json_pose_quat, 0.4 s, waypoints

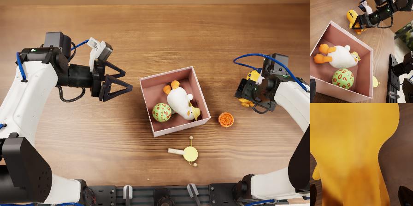R 327 -329 29, 23 -12 -97, -43 -90 1, 88. L 316 106 218, 5 -93 -36, -73 -28 62, 93. Camera 64 29 785, 31 -1 -95, -2 -100 1
{"right": {"position": [0.327, -0.329, 0.029], "rotation": [0.034, 0.967, -0.218, 0.127], "gripper": 0.088}, "left": {"position": [0.316, 0.106, 0.218], "rotation": [0.508, 0.761, -0.318, 0.247], "gripper": 0.093}}

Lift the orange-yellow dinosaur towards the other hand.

{"right": {"position": [0.328, -0.326, 0.028], "rotation": [0.024, 0.968, -0.216, 0.127], "gripper": 0.018}, "left": {"position": [0.316, 0.106, 0.219], "rotation": [0.508, 0.761, -0.318, 0.248], "gripper": 0.094}}
